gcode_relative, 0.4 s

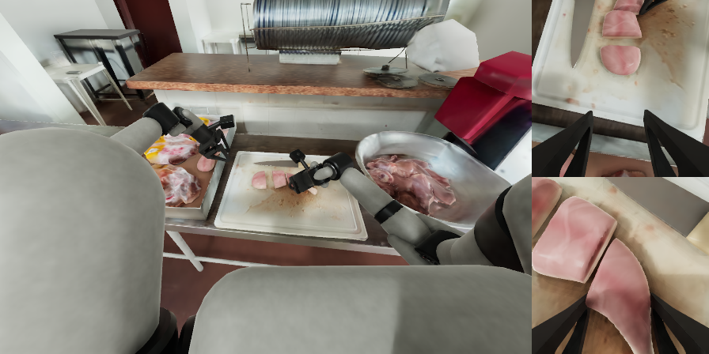R 557 -59 27, 47 33 -82, 56 -83 -1, 58. L 572 198 161, 7 -57 -82, -99 -13 1, 50. Base. Camera 64 61 575, 69 0 -72, 0 -100 -1

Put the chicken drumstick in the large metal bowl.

T1 G91 G1 X-0.6 Y-1.4 Z70.8 A2.5 B-2.4 C-0.9 S17.5
T2 G91 G1 X0.0 Y0.0 Z0.0 A0.0 B0.0 C0.0 S50.4
